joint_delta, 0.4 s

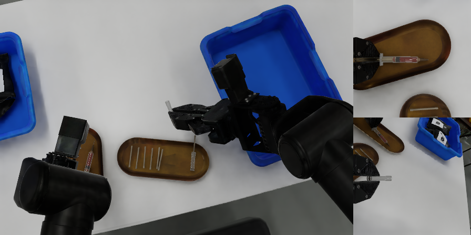R joints -10 -19 24 -86 -33 45 17, 430 -50 106, 38 61 -70, 45 -78 -44, 8. L joints -14 3 -21 -76 -35 80 -42, 343 192 23, 1 0 -100, -46 -89 0, 7. Camera 255 -4 1021, 18 -5 -98, -25 -97 0

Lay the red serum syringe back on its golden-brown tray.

R438534423626406591548492 L495515487497538510521520
